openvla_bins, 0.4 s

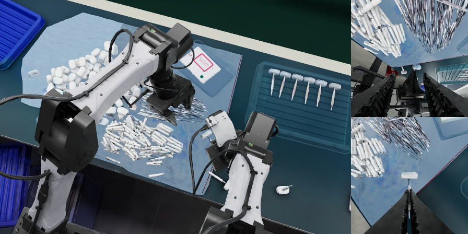R 104 75 873, -30 -8 95, 87 -44 24, 5. L 11 -6 840, 31 63 72, 66 -68 31, 54. Camera 890, 0 -36 -93

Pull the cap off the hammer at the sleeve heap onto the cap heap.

117 125 130 129 112 86 6 136 132 129 127 129 123 147
